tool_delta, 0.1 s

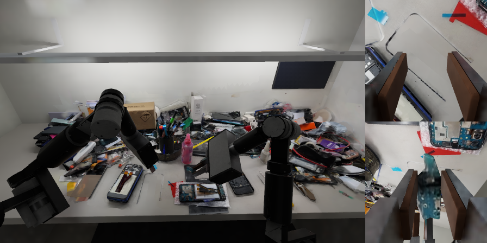R 48 445 430, -60 76 25, -7 26 -96, 17. L -118 448 455, 19 96 21, 65 4 -76, 30. Base. Camera 557, 0 50 86, 100 0 0

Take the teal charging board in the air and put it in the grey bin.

R500500500500500500483 L525528493497506527499
